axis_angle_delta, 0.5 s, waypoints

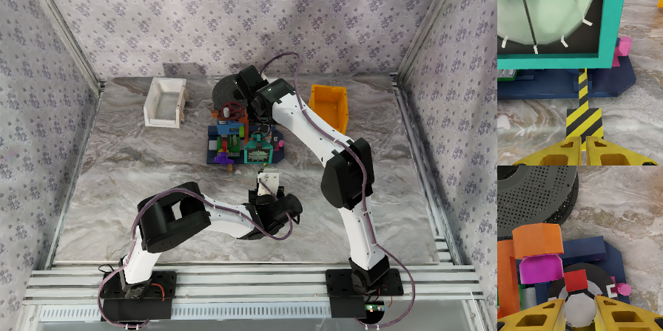R 451 -50 170, 52 -6 -85, -13 -99 -1, 15. L 290 -47 66, 94 -1 -35, -1 -100 -1, 0. Camera -161 -6 947, 49 1 -87, -1 -100 -1

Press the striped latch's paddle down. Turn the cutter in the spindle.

right position: -1.2 0.1 -1.5; rotation: 0.01 1.00 -0.06 4.4; gripper: 2.6
left position: 0.0 0.0 0.0
